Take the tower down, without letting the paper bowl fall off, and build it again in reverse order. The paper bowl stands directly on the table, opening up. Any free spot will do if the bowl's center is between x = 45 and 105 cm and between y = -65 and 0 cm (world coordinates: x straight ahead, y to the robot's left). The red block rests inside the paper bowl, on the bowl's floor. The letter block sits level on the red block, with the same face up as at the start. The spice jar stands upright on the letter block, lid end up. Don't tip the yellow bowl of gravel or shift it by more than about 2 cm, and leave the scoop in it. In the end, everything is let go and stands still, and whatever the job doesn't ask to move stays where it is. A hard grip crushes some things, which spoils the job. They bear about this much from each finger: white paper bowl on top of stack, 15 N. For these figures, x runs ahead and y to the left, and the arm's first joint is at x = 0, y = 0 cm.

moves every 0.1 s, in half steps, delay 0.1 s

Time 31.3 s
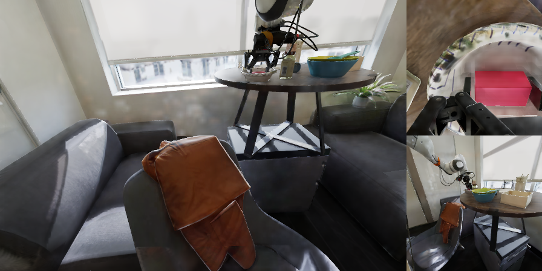C528 R562530438501597526400501500068e613442316

R500434500
R509398500
R519374498
R531362497
R539360498
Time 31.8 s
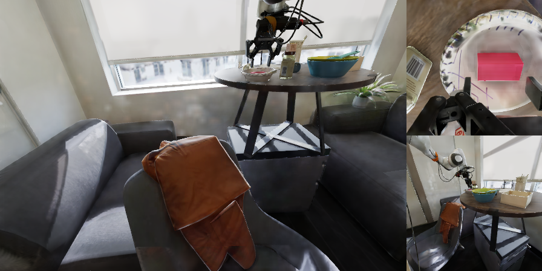C528 R563516438500596528400500502068e615439313

R552370499496496500500
R562380501494494501500
R571410503494494501500
R574436504492494501500
R567460503493494503500
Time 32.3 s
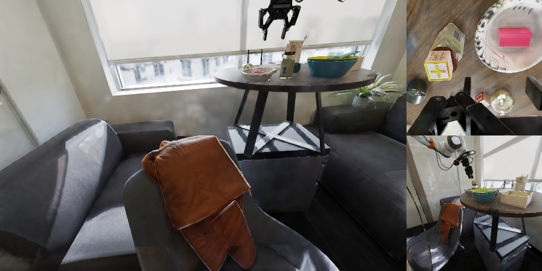C528 R576493438502596529400501503068e619436308

R546476499493494503500
R536488497493494503500
R528494494493494503500
R527498492493494503500
R525500491494494505500
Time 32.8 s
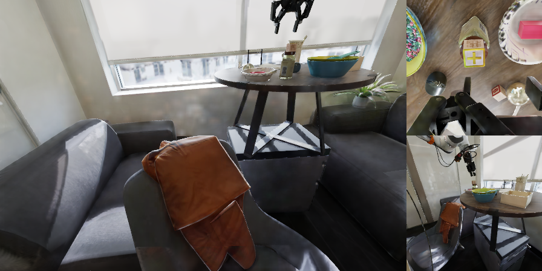C528 R586489440503596529400502503068e622434307

R522500490494494505500
R517500490494492505500
R515498489494492505500
R513498490494492505500
R514498492495494504500
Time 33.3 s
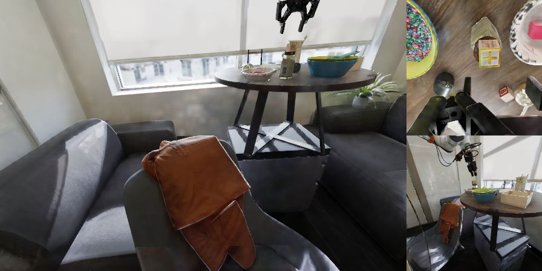C528 R591490440503596528400502503068e623434307

R507498492495494504500
R501498493495494504500
R497498493496494506500
R495498494496494506500
R495498494496494506500
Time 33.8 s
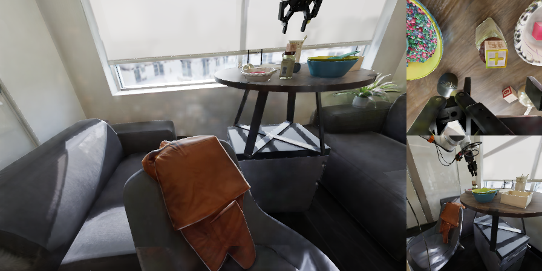C528 R593490439503596527400502503068e624434306

R496498495496494506500
R497498497495494504500
R497500497
R497500497
R495498498
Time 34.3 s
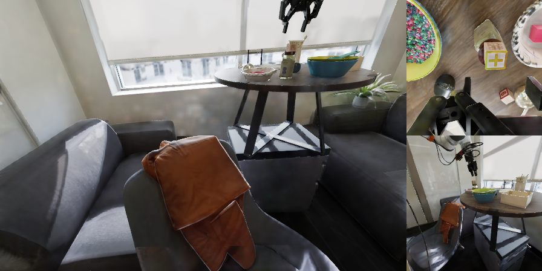C528 R593490439500597526400500500068e624433306

R496496500
R498496501
R500496504
R502498504
R502500504
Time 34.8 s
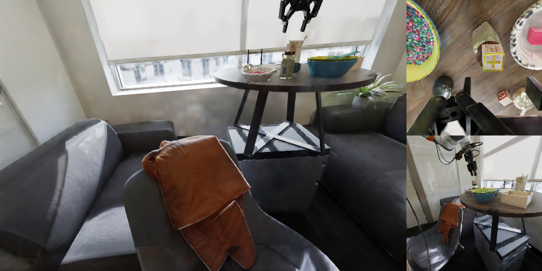C528 R592489438500597525400500500068e624433306

R500502504
R500504504
R500504504
R500504504
R500502504
R500502504
R500500504
hold
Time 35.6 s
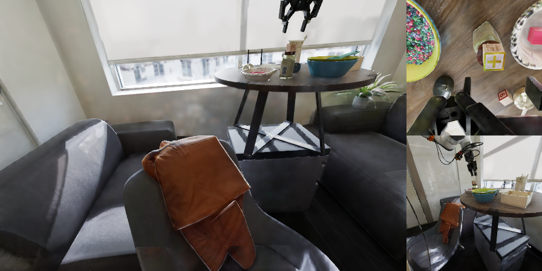C528 R592490438500597525400500500068e624434306

hold
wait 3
R500522496500498500500
R499540494
R499546494502496499500
R499548494
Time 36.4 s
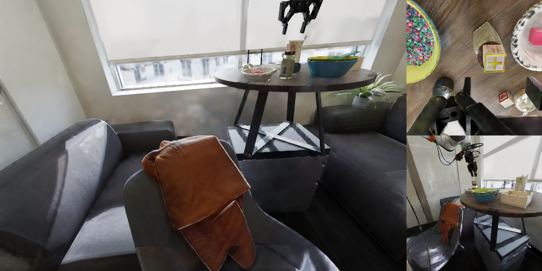C528 R593492438500597524400500500068e624434307

R499544494504494500500
R499538494504494500500
R499532492505496502500
R499528492505496502500
R499524492505496502500
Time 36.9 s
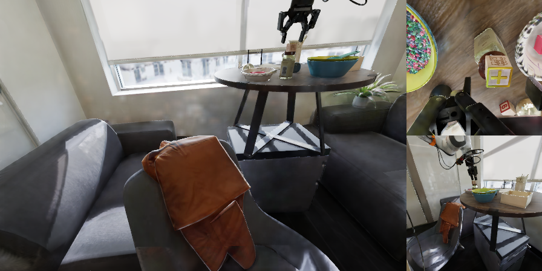C528 R593499438500597524400501498068e624434307

R498522490505496502500
R498522490505496502500
R498518490505496502500
R498512490505496502500
R498506490505498502500
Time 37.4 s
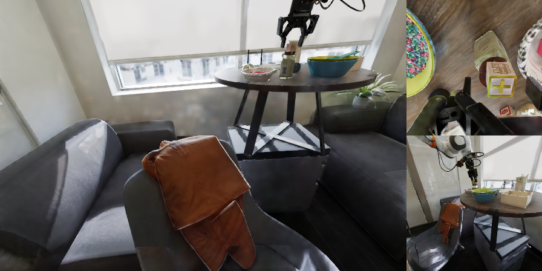C528 R593503438500597524400501497068e624434307

R498502490505498502500
R498502490505498502500
R498502490505498502500
R499502487
R501502487
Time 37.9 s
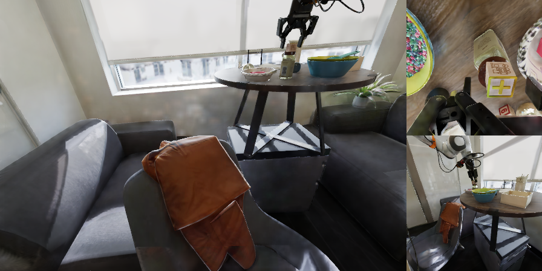C528 R592503438499597525400500496068e624434306

R502502490
R502502495
hold
hold
hold
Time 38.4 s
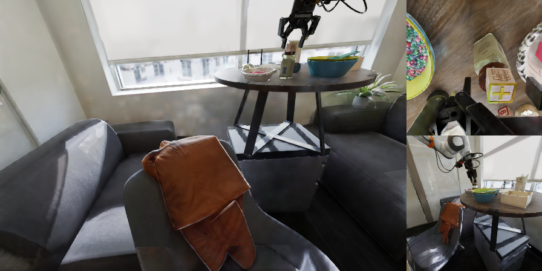C528 R593503436499597526400500496068e625433304

R498500505
R498500505
R498500505
R500500504
R500500504
R500500504
R500500504
R500500504
R500500504
R502500504
R502500504
R502500504
R502500504
R502500504
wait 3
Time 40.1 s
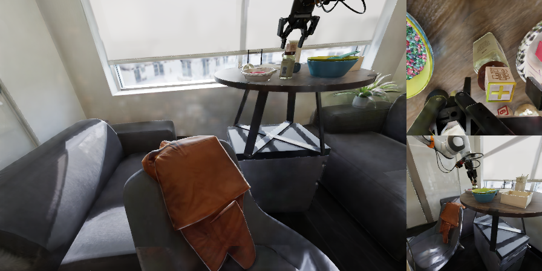C528 R592503437499597526400500496068e625433305

hold
hold
R501500497500500500460
R501500497500500500460
R501500497500500500460
R501500497500500500460
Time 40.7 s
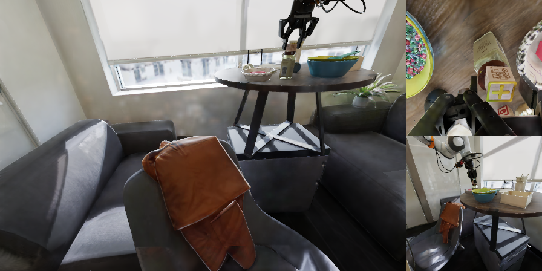C528 R592503437499597526400500496049e625433305

R501500497500500500460
R501500497500500500466
R501500497500500500470
R501500497500500500470
R501500497500500500470
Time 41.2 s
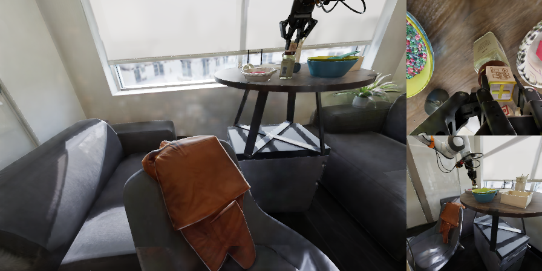C528 R592503437499597526400500496030e625433305

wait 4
R482478499
R465454500
R437462502
R418478502
R406502505
R428514511
R434534514
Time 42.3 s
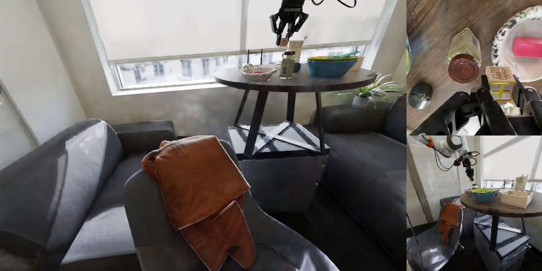C528 R580499436498596527400500494030e622434305

R438546517
R436552518
R443544519
R450540520
R459534521
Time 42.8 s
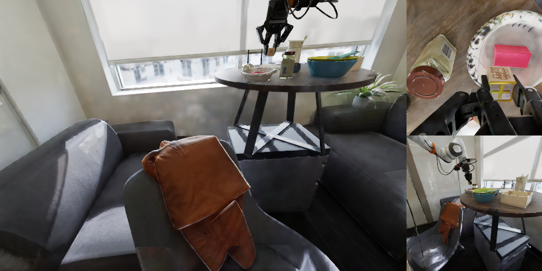C528 R570507436499597525400501494030e618437310

R465530520
R469526518
R471522518
R472520517
R475518518
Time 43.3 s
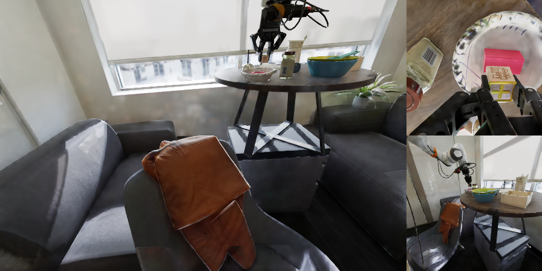C528 R565513437500597525400501495030e615438312

R477516517
R477516517
R479514516
R482510515
R485506516
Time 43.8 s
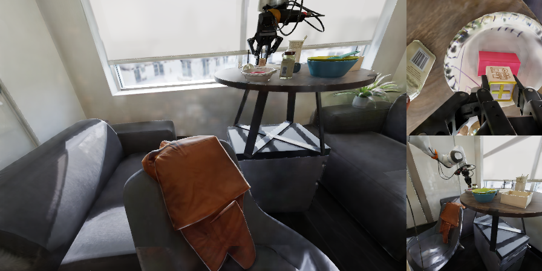C528 R563516437500597525400501495030e614439313

R487502515
R489500514
R489500514
R489502514
R491502513
R494502511
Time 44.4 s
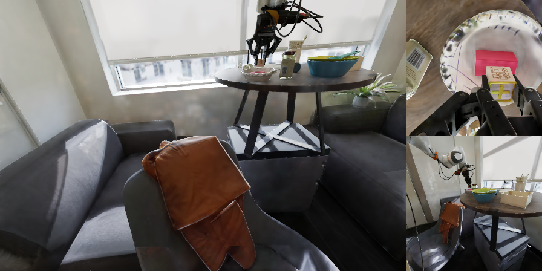C528 R562516438499597526400501495030e614440313

R499502507
R502500505
R503500503
hold
hold
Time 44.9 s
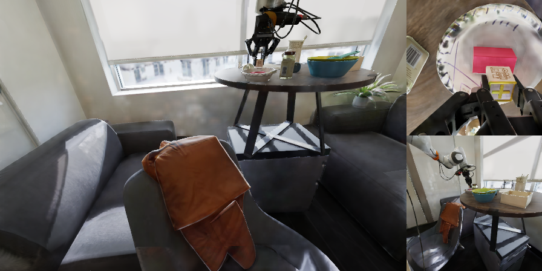C528 R561516439499597526400500496030e613441315

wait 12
R501508497
R501516497
R503520497
R502524499
R502526499
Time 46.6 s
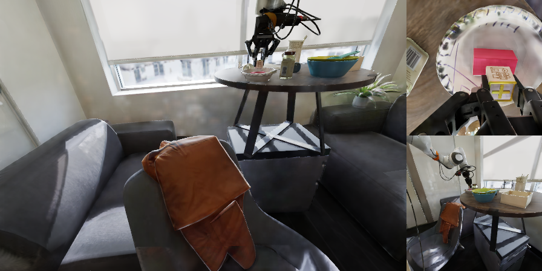C528 R561518439499597526400500496030e613441315

R502526499
R502524499
R502516499
R503510501
R503504501
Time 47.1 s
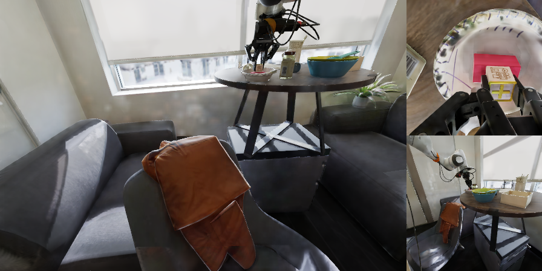C528 R561521439499597526400500496030e613441315

R503504501
R503504501
R503504501
R502504499
hold
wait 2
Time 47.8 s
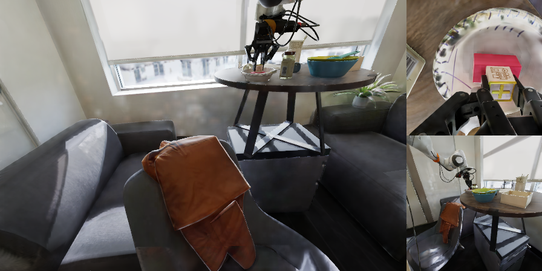C528 R561521439499597526400500495030e613441315

R501500497498500501538
R503500497498500501538
R503500497498500501538
R501496497500500500529
R499468498500500500519
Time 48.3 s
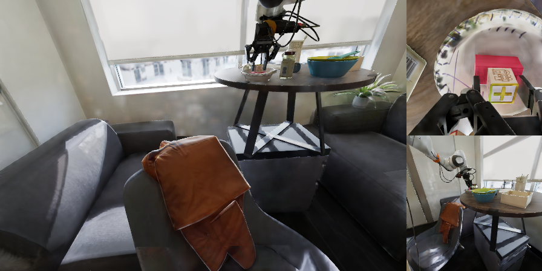C528 R562522439499597526400500496054e613441315

R499442498500500500510
R520412500
R540392497
R569390497
R587398498
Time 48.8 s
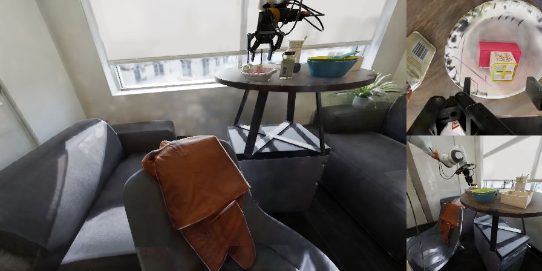C528 R565511440499596528400500496069e615439313

R595422497
R585446494494498501500
R569466493493498503500
R543482489493498503500
R533492485493496503500
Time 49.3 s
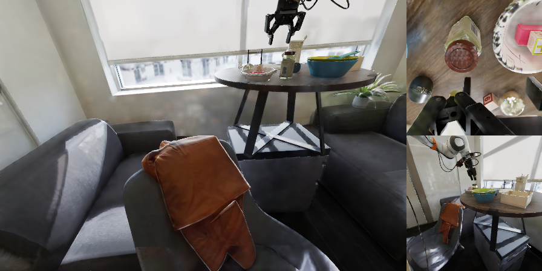C528 R582499442501596529400501497069e620436310

R528496483493496503500
R525498482493496503500
R523498483493498503500
R520496482495498502500
R516496482495498504500
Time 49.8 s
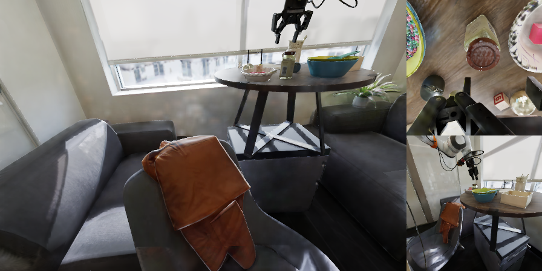C528 R589499443501596528400502497069e622435309

R513496481495496504500
R512496483495496504500
R513496485495496504500
R507496486495498504500
R501496487495498504500
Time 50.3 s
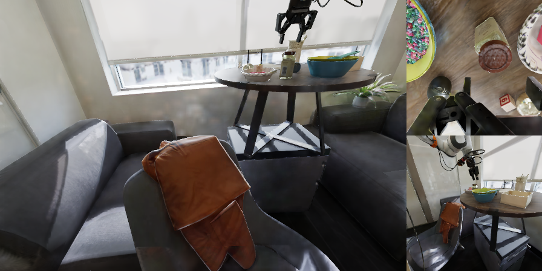C528 R593499442501596527400502497069e623435309

R496494486495498504500
R494494487496498506500
R494494487496498506500
R494494487495496504500
R497496488
R498498490
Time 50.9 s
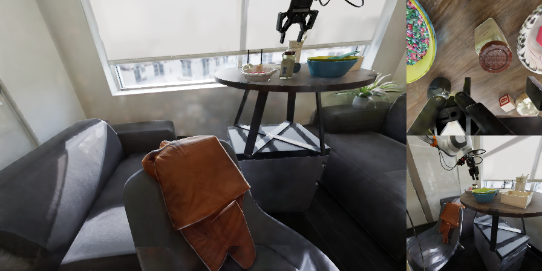C528 R593498442499596527400500496069e624435308

R499498494
hold
hold
hold
hold
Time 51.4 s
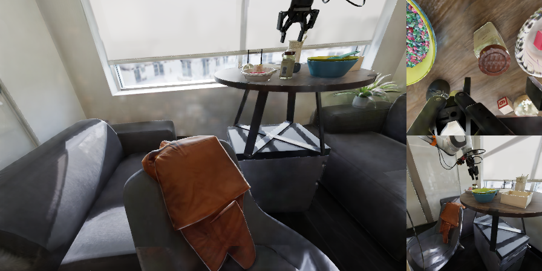C528 R593498440499597525400500495069e624434308

hold
R500520500
R499534498
R499538498
R498540501
R497536503505502502500
R496532506507502501500
R496526506507502501500
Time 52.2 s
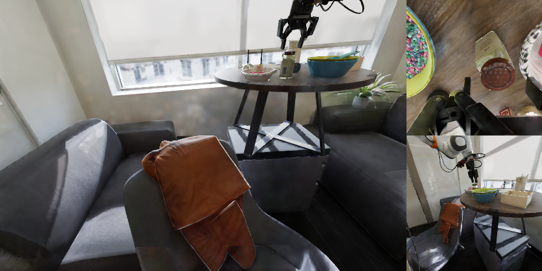C528 R593505439499597523400500495069e624434308

R495522504507502501500
R495518504507502501500
R497518503505502502500
R496516502505502502500
R495510504505502502500
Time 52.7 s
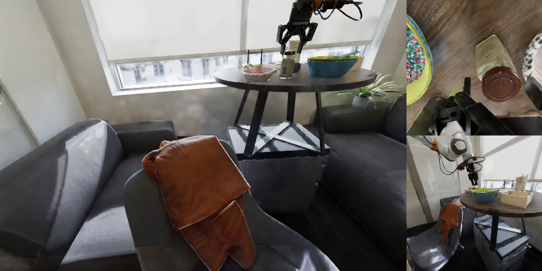C528 R593509438499597523400500495069e624434308

R495506504507502501500
R496502506507502501500
R495500504507502501500
R495498504507502501500
R494498507505502502500
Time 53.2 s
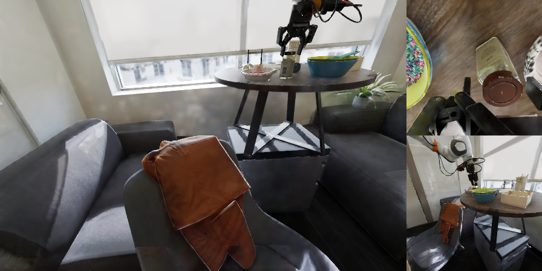C528 R593510438499597523400500495069e624434308

R495500504
R496500502
hold
hold
hold
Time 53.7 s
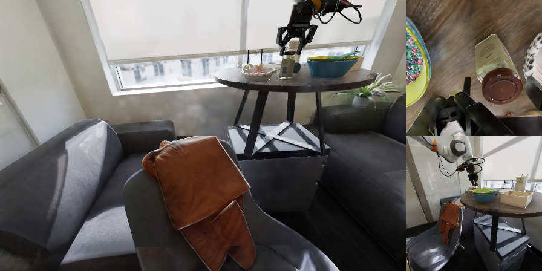C528 R593510439498597525400499496069e624434307

hold
hold
hold
hold
hold
R501500502501500497460
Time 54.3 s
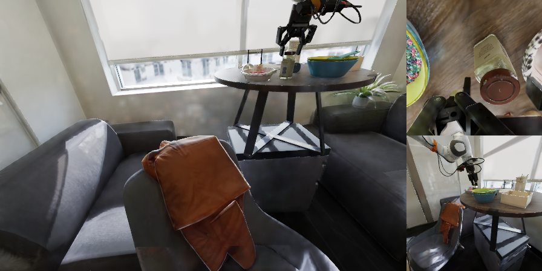C528 R593510439498597525400499496069e624434307

R501500502501500497460
R501500502501500497460
R503500501501500497460
R503500503499500498460
R503500503499500498460
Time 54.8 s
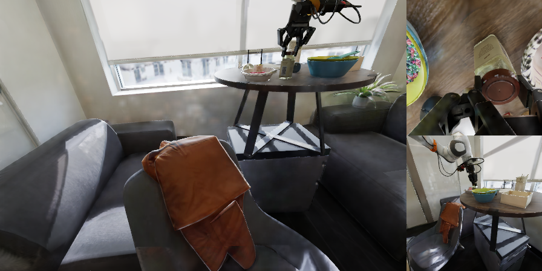C528 R592510439498597526400499496046e624434307

R503500503499500498460
R503500503
hold
hold
hold
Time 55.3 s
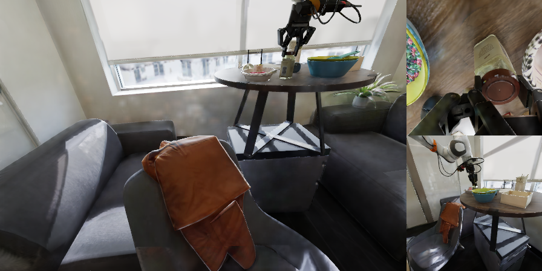C528 R593510439499597526400500496046e624434307

R501470502
R501442502
R494402501
R487372499
R458384499
R433410497
R419444499
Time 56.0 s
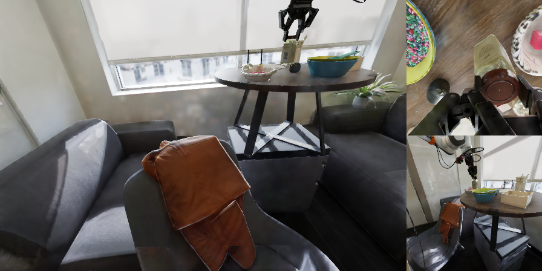C528 R590494439499597526400500496046e623434307

R408474504
R406492510
R412502513
R432502515
R443500515
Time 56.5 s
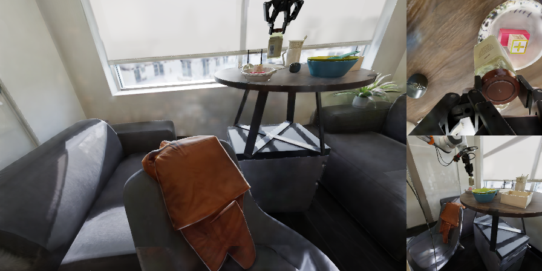C528 R575489437499597526400500496046e619436309

R453496512
R457494511
R459494507
R464494508
R468496506
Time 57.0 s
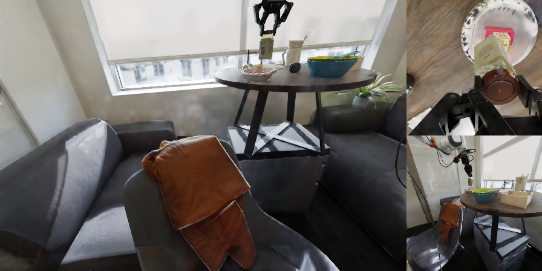C528 R567490438499597526400500496046e615439312

R472496506
R472496506
R474496505
R476496504
R482496504
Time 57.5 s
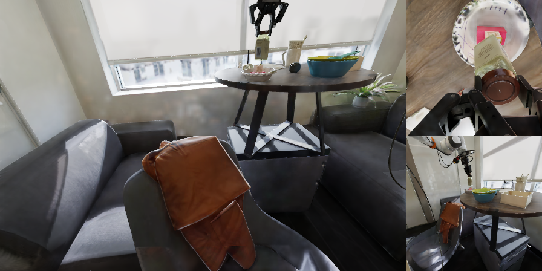C528 R563490439499597526400500496046e614440314

R486494504
R491494504
R493494503
R493496503
R493496503
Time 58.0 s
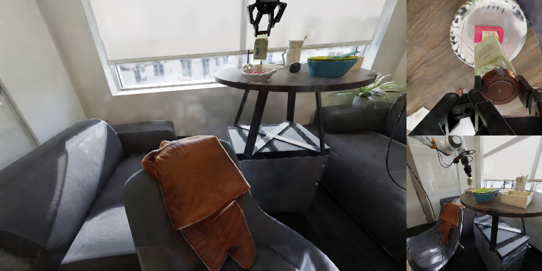C528 R562490439499597526400500496046e613440314

R493496503
R495498504
R497500503
hold
hold
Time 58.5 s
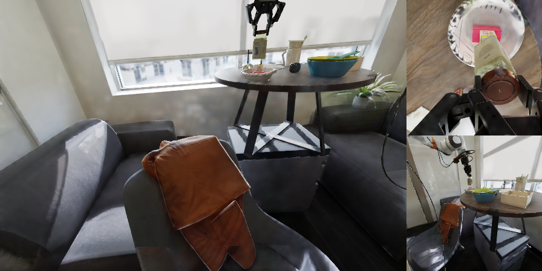C528 R561489439500597525400501496046e612441315

hold
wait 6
R501508497
R501514497
R503520497
R503524497
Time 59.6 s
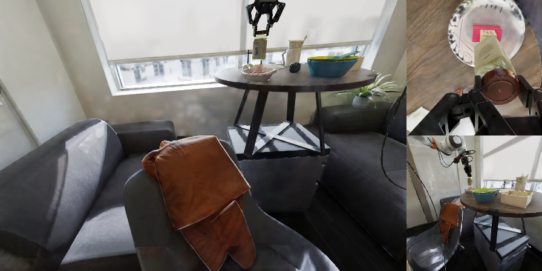C528 R561490439500597525400500496046e612442316

R501526497
R501526497
R500522500
R498516501
R498508501506500504490
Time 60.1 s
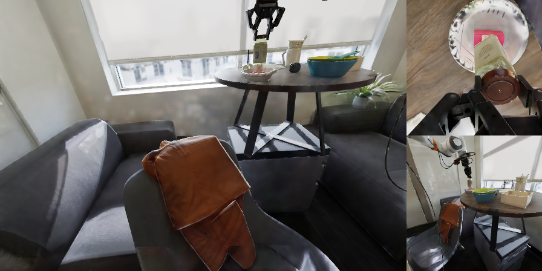C528 R561494439500597523400501496046e612442316

R498504501506500504490
R500504500
R502504495
R503504492
R501504493
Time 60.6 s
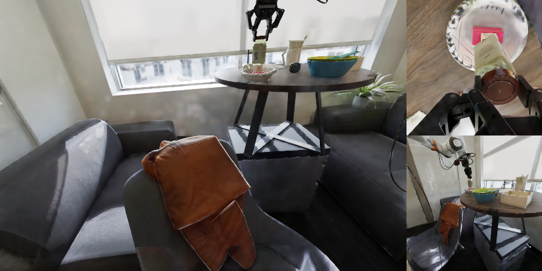C528 R561494440499597526400500496046e613441315

R502504495
R501504497
hold
hold
hold
